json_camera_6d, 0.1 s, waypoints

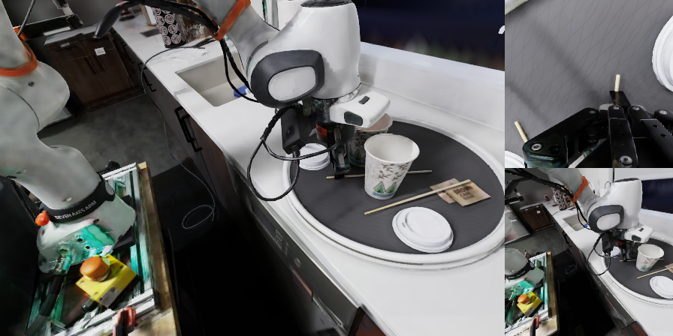R 197 13 561, 28 71 64, 6 -68 73, 3. Camera 447, -15 -73 -67
{"arm": {"position": [0.197, 0.013, 0.561], "rotation": [-0.958, 0.161, 0.236, 0.064, -0.682, 0.728], "gripper": 0.003}}

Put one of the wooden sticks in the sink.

{"arm": {"position": [0.196, 0.011, 0.560], "rotation": [-0.958, 0.155, 0.241, 0.074, -0.680, 0.730], "gripper": 0.000}}
